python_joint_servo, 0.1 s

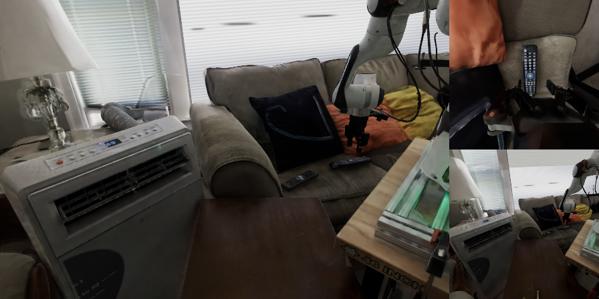R joints -45 67 -5 -95 13 161 -114, 368 -475 -30, -3 0 -100, -82 57 3, 68. Camera 2 691 524, 66 -60 -44, -69 -72 -6
arm.servo_j([-0.791, 1.166, -0.089, -1.657, 0.229, 2.810, -1.987])
arm.gripper.move(0.068)

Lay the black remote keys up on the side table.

arm.servo_j([-0.826, 1.215, -0.061, -1.611, 0.224, 2.833, -2.036])
arm.gripper.move(0.069)
